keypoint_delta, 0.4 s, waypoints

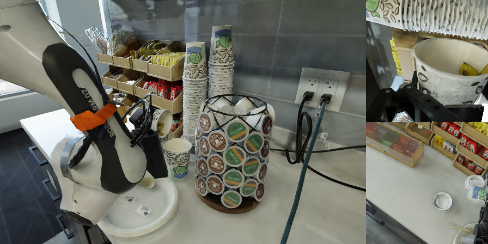R -93 271 599, 34 -17 92, 12 98 14, 78. Camera 447, -1 42 91, 100 2 0

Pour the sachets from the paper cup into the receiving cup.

R508501493512496495487504506
